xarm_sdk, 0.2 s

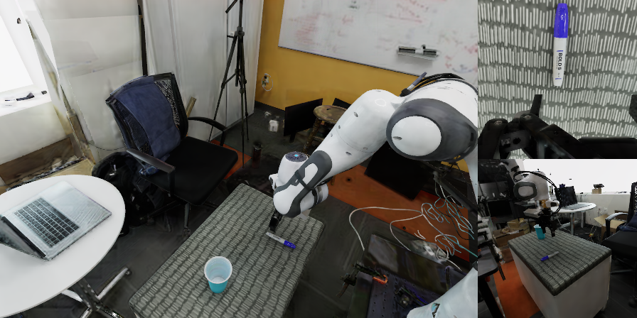R 510 -161 139, 2 1 -100, -5 100 0, 88. Camera 360 471 951, 38 -68 -62, -85 -52 6
arm.set_servo_cartesian([509.8, -160.7, 138.7, 179.8, 1.2, -177.3])
arm.set_gripper_position(850)

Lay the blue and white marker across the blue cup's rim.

arm.set_servo_cartesian([501.3, -163.9, 146.4, 179.8, 0.0, -178.3])
